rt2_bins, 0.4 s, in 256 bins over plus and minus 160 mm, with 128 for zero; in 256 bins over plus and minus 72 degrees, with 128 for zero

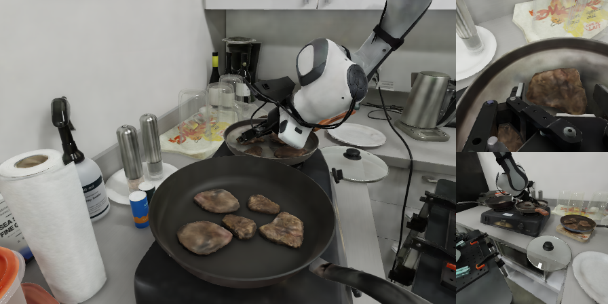R 652 68 156, 79 -11 -61, -14 -99 0, 88. Camera 257 649 481, 56 -68 -48, -77 -64 1

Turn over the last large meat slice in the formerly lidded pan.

0 128 127 127 128 128 128 116
